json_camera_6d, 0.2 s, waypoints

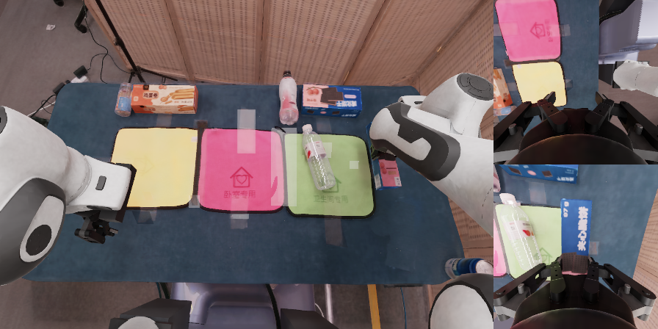R 407 -27 770, 0 34 94, 100 -1 1, 45. L -270 94 547, -1 39 92, -9 92 -39, 85. Camera 842, 0 -34 -94
{"right": {"position": [0.407, -0.027, 0.770], "rotation": [-0.014, -0.939, 0.345, 1.000, -0.012, 0.008], "gripper": 0.045}, "left": {"position": [-0.270, 0.094, 0.547], "rotation": [0.995, 0.092, -0.024, -0.094, 0.917, -0.387], "gripper": 0.085}}

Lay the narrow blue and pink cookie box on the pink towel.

{"right": {"position": [0.334, -0.023, 0.769], "rotation": [-0.013, -0.939, 0.343, 1.000, -0.011, 0.008], "gripper": 0.045}, "left": {"position": [-0.270, 0.094, 0.547], "rotation": [0.995, 0.092, -0.024, -0.094, 0.917, -0.388], "gripper": 0.085}}
